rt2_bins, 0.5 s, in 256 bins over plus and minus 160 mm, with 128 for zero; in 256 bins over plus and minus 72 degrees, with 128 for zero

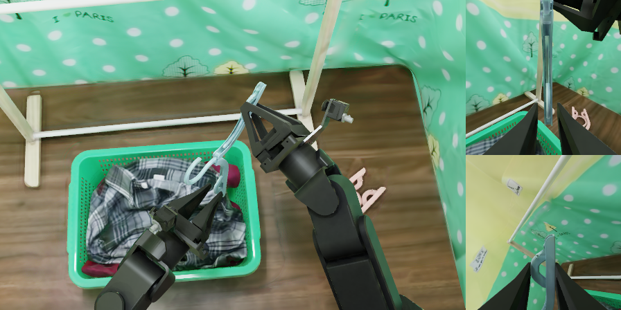R 475 -23 400, 85 53 7, 36 -48 -80, 27. L 401 50 267, 69 -72 4, -72 -69 9, 21. Camera 89 59 1156, 39 -5 -92, -14 -99 0

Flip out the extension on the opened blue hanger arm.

0 128 129 128 128 128 128 255 132 122 129 128 128 128 199
